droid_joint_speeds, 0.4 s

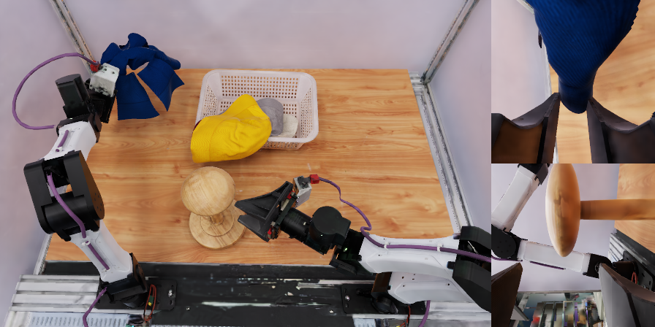R joints 65 67 18 48 7 89, 144 37 210, 53 85 -1, 0 -2 -100, 78. L joints 18 103 71 2 11 35, 496 457 150, 87 9 -48, -14 -90 -41, 27. Camera -170 13 951, 51 3 -86, 2 -100 -2

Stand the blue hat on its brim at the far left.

[0.00, 0.00, 0.00, 0.00, 0.00, 0.00, 0.09, 0.03, 0.25, -0.04, 0.25, -0.12, -0.15, 1.00]
